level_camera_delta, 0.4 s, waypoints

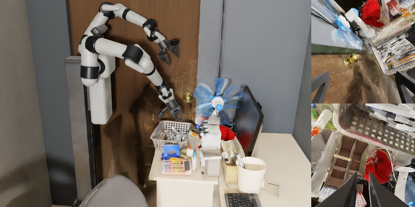R 146 729 1718, 50 86 -7, -10 14 99, 15. L 108 417 1895, 56 83 -7, -60 34 -72, 89. Camera 909, 0 34 94, 100 0 0

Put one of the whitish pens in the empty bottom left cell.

R470523502482454516500 L500500500
